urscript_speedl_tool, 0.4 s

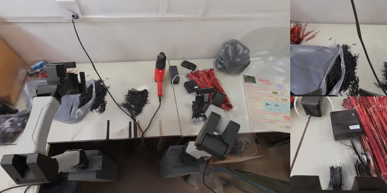R 326 852 410, -12 73 67, 99 2 16, 15. L -336 661 422, -4 70 71, 100 -2 7, 74. Camera 877, 1 87 50, 100 -1 0

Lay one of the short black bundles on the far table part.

speedl(in_tool([0.063, -0.015, -0.079, 0.00, -0.03, 0.02]), a=5) # right
rq_move(255) # right
speedl(in_tool([0.000, 0.000, 0.000, 0.00, 0.00, 0.00]), a=5) # left
rq_move(0) # left
